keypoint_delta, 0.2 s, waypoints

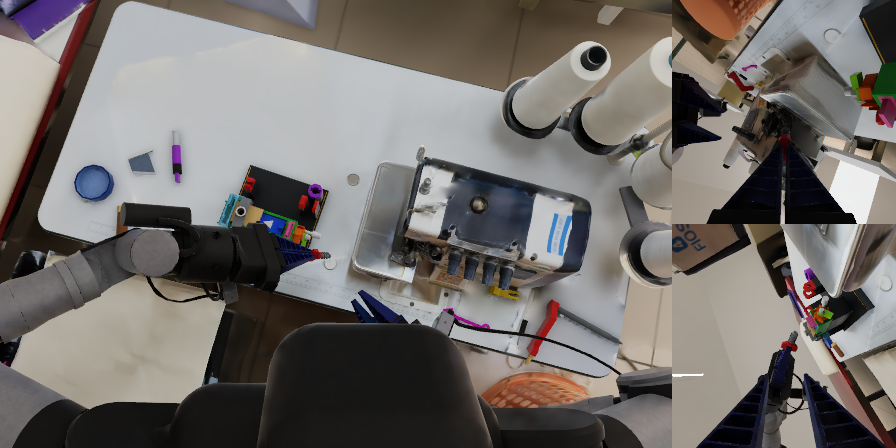R 41 974 51, -58 12 80, -28 90 -34, 37. L -45 984 126, 81 58 3, -33 42 85, 5. Camera 1159, 0 98 18, 100 0 0

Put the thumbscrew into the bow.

R500501500501493500498502498 L492488515483518493482523503
